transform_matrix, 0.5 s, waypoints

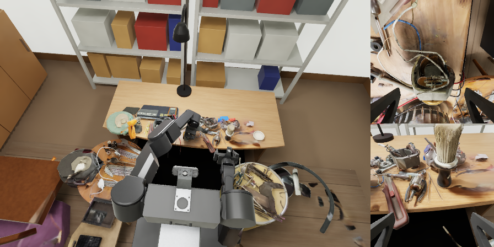R 436 -230 78, 92 0 -39, -1 -100 -3, 99. L 549 6 69, 3 19 -98, -99 13 0, 87. Camera -190 -6 1283, 56 3 -83, 9 -100 2
right matrix: 0.387 -0.008 0.922 0.436 -0.029 -1.000 0.003 -0.230 0.922 -0.028 -0.387 0.078; gripper: 0.099
left matrix: -0.125 -0.992 0.028 0.549 -0.973 0.128 0.191 0.006 -0.193 -0.003 -0.981 0.069; gripper: 0.087

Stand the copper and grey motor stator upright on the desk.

right matrix: 0.388 -0.008 0.922 0.436 -0.029 -1.000 0.003 -0.230 0.921 -0.028 -0.388 0.078
left matrix: -0.125 -0.992 0.026 0.548 -0.971 0.128 0.201 0.014 -0.202 0.000 -0.979 0.031
